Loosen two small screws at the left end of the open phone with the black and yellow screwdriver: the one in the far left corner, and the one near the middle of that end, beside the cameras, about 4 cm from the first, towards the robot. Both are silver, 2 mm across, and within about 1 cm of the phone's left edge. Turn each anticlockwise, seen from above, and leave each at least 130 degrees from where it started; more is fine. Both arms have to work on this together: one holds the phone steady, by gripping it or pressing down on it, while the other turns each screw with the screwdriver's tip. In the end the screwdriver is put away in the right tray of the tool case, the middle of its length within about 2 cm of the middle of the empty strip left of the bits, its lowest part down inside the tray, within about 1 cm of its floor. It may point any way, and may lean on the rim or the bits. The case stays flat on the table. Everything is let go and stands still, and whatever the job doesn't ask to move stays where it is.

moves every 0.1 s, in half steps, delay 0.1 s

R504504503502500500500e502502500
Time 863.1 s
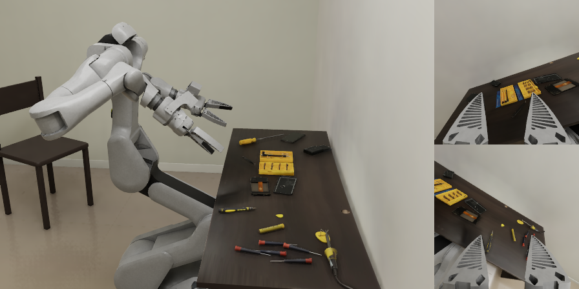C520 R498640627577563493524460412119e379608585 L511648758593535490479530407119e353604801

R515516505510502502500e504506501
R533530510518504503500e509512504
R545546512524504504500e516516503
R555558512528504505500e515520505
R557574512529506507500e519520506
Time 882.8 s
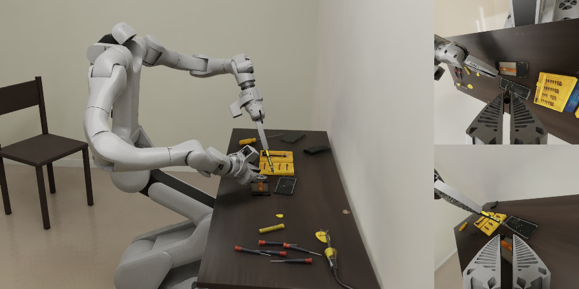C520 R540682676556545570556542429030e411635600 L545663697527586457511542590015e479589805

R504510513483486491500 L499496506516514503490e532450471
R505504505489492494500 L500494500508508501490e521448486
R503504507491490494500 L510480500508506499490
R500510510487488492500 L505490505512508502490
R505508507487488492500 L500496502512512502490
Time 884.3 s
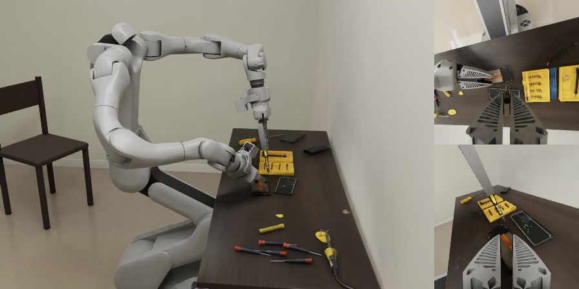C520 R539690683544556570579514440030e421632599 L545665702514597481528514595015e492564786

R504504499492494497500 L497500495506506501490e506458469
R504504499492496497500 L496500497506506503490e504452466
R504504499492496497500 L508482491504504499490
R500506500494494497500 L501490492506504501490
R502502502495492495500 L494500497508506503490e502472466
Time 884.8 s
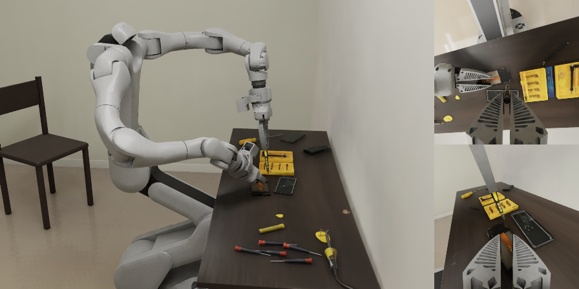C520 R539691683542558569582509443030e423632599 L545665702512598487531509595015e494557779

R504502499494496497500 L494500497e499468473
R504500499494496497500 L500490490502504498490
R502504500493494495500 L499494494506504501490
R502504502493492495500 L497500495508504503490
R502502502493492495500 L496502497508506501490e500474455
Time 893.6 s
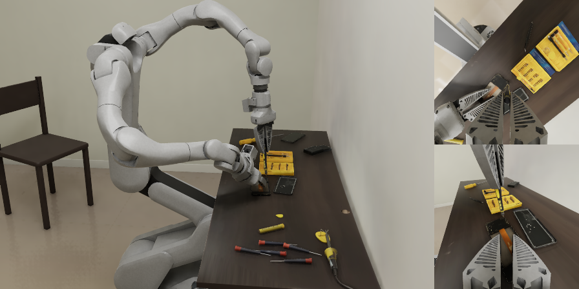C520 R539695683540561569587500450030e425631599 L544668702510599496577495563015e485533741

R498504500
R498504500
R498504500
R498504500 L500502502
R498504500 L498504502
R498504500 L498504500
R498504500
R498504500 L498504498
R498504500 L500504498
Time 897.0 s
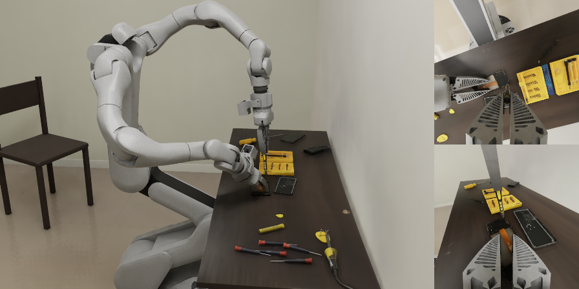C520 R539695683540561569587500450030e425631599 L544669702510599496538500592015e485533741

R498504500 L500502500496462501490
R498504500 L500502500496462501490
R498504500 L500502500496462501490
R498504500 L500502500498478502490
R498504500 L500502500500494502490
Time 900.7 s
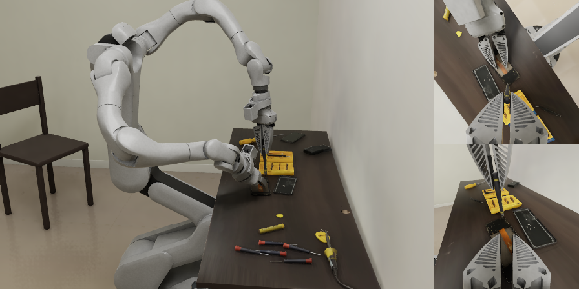C520 R539695683540561569587500450030e425631599 L544669703509599496423510563015e483528744

R498504500 L498504502498466502490
R498504500 L496504501498466502490
R498504500 L496504501496466501490
R498504500 L498504502496466501490
R498504500 L498504502498466502490
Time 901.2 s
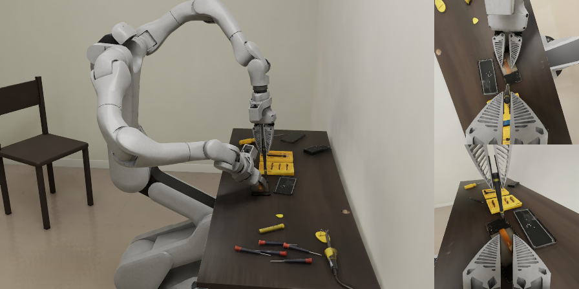C520 R539695683540561569587500450030e425631599 L544669703510599496408511537015e483528744

R498504500 L498504500498464502490
R498504500 L496504499498464502490
R498504500 L496504501498466502490
R498504500 L498504502495466503490
R498504500 L498504502495466503490
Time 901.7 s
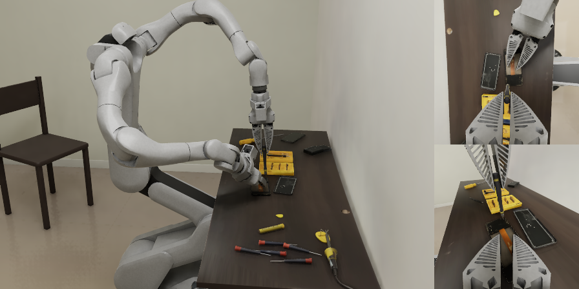C520 R539695683540561569587500450030e425631599 L544669703510599496401510507015e483529744

R498504500 L498504502498480502490
R498504500 L498504502
R498504500 L498504500
R498504500 L498504500
R498504500 L498504502
R498504500 L498504502
R498504500 L498504500
R498504500 L498504500
R498504500 L498504500500488502490
R498504500 L496504501498478502490
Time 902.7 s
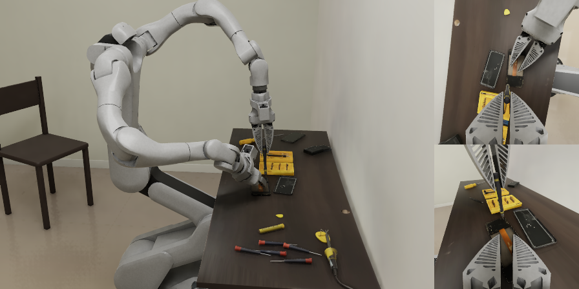C520 R539695683540561569587500450030e425631599 L544669703510599496401509493015e484530744

R498504500 L496504501498472502490
R498504500 L498504502498468502490
R498504500 L498504502498468502490
R498504500 L496504501498468502490
R498504500 L496504501497466504490
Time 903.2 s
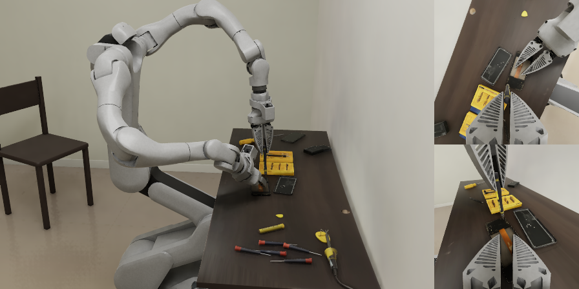C520 R539695683540561569587500450030e425631599 L544669703510599496406508468015e485531744

R498504500 L498504502495464503490
R498504500 L498504502496464501490
R498504500 L496502501498466502490
R498504500 L496502501497466504490
R498504500 L498502502497466504490
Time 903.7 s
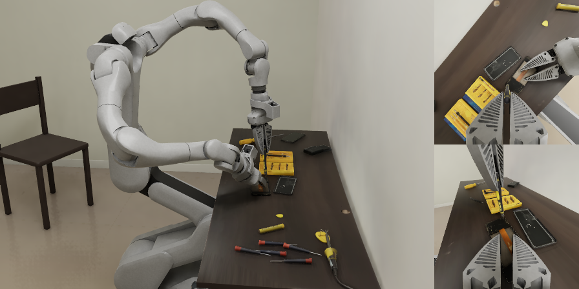C520 R539695683540561569587500450030e425631599 L544669702510599496420505440015e486533745

R498504500 L498502502498466502490
R498504500 L498502502498466502490
R498504500 L500502502498480502490
R498504500
R498504500
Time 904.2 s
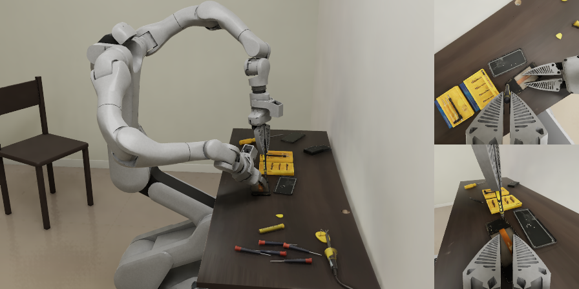C520 R539695683540561569587500450030e425631599 L543669702510599496437503422015e486533744

R498504500
R498504500
R498504500
R498504500
R498504500
R498504500 L499498504500494500490
R498504500 L497494504500488500490
R498504500 L497488504500488500490
R498504500 L502482502498492500490
R498504500 L502478502
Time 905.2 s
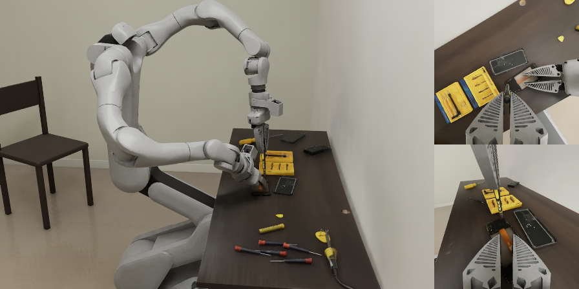C520 R539695683540561569587500450030e425631599 L542668703509599496442502419015e485532744

R498504500 L501476504
R498504500 L495480503502516498490
R498504500 L489486502504532499490
R498504500 L474490499504536501490
R498504500 L463492503504536501490
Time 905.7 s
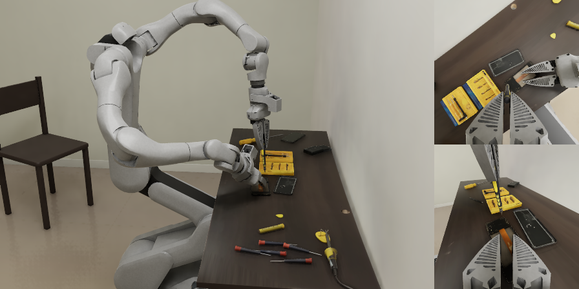C520 R539695683540561569587500450030e425631599 L542664703510599496431504428015e484529746

R498504500 L461492503504538499490
R498504500 L467494502502534498490
R498504500 L482496501500520500490e500494520
R498504500 L494498499502536498490
R498504500 L498502502507560497490
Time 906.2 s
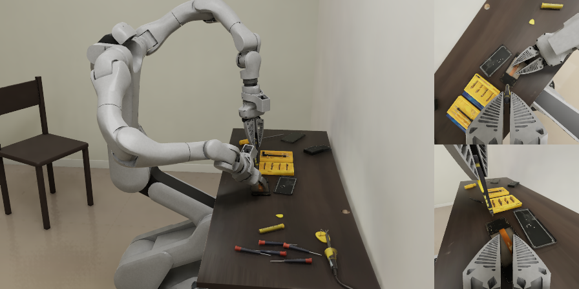C520 R539695683540561569587500450030e425631599 L536663703510599495413507452015e483526751

R498504500 L490504500508572499490
R498504500 L488502498504550501490
R498504500 L489500494504560501490
R498504500 L500498500507586497490
R498504500 L491498496509600498490
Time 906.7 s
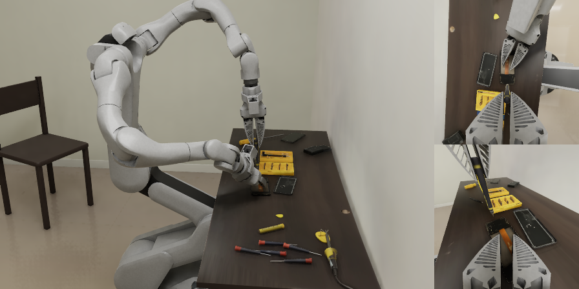C520 R539695683540561569587500450030e425631599 L536663704510599496401510510015e482525753

R498504500 L491496494509600498490
R498504500 L491496494509598498490
R498504500 L491498494509598498490
R498504500 L491498496509598498490
R498504500 L494498499509598498490
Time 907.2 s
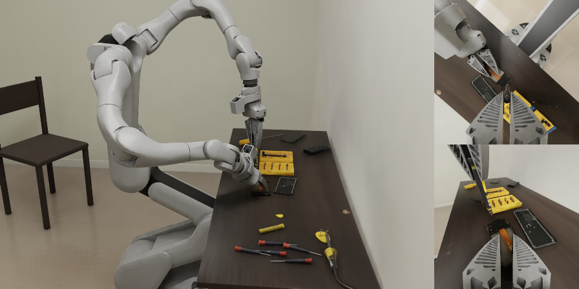C520 R539695683540561569587500450030e425631599 L535663703511599496449509586015e481523754

R498504500 L496498499510598500490
R498504500 L494500499510598500490
R498504500 L492502499508598499490
R498504500 L489502496508586499490
R498504500 L488502500508572501490
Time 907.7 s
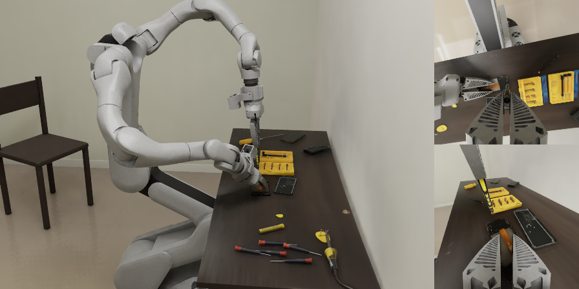C520 R539695683540561569587500450030e425631599 L536663704511599496536500593015e483526752

R498504500 L490508498506556501490
R498504500 L492516501504540501490
R498504500 L492518499502532500490
R498504500 L492514501502526502490
R498504500 L490514500502522502490
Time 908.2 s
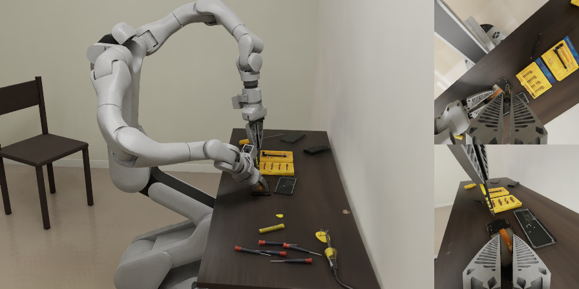C520 R539695683540561569587500450030e425631599 L536665703511599496572495569015e484528751

R498504500 L492510501502514502490
R498504500 L492510501
R498504500 L496510501
R498504500 L498510500
R498504500 L500506498
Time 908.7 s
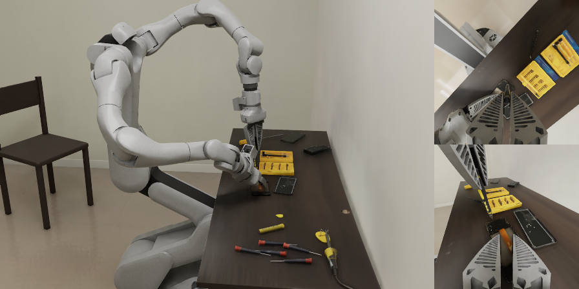C520 R539695683540561569587500450030e425631599 L534667704510599496578495563015e486530752

R498504500
R498504500 Le502504509
R498504500 Le502504509
R498504500
R498504500
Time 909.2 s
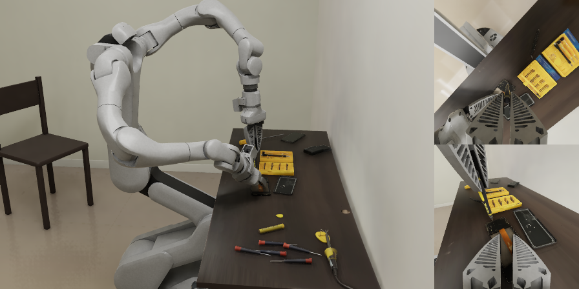C520 R539695683540561569587500450031e425631599 L534668703509599495578496563015e486531752

R498504500
R498504500
R498504500
R498504500
R498504500
R498504500
R498504500 L500502500
R498504500 L500504500
R498504500 L500504500
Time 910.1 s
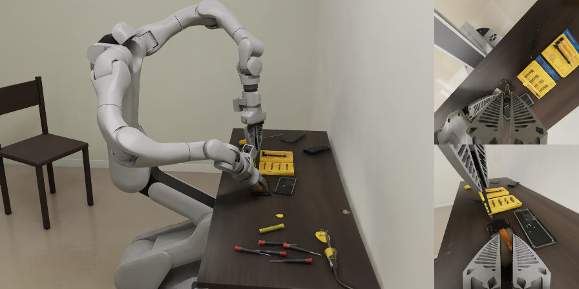C520 R539695683540561569587500450031e425631599 L534668703509599496578495563015e486531752

R498504500
R498504500 L500504500
R498504500 L500504500
R498504500 L500504498
R498504500 L500504498
R498504500 L500504498
R498504500 L502504498
R498504500 L502504498
R498504500
R498504500
R498504500
R498504500
R498504500
R498504500
R498504500
R498504500
R498504500
R498504500 L500502500498492500490
R498504500 L500502500498486500490
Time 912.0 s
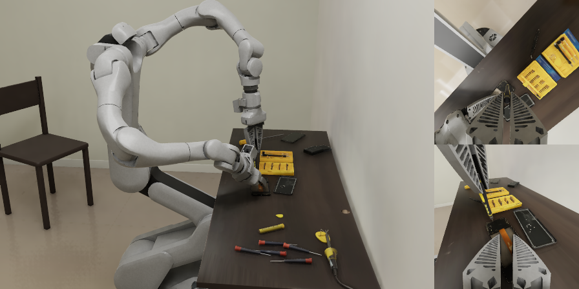C520 R539695683540561569587500450031e425631599 L535669703509599496577495564015e487532752

R498504500 L500500500498480500490
R498504500 L500500500498476502490
R498504500 L500500500498470502490
R498504500 L500502500498466502490
R498504500 L502500500496464501490
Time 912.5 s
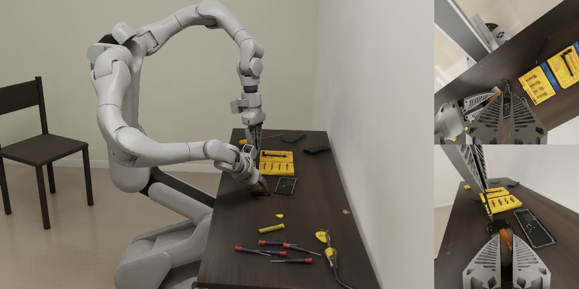C520 R539695683540561569587500450031e425631599 L535669703510599496561497579015e486531752

R498504500 L500500500496464501490
R498504500 L500502500496462501490
R498504500 L500502498496462501490
R498504500 L500500500496462501490
R498504500 L500500500496462501490
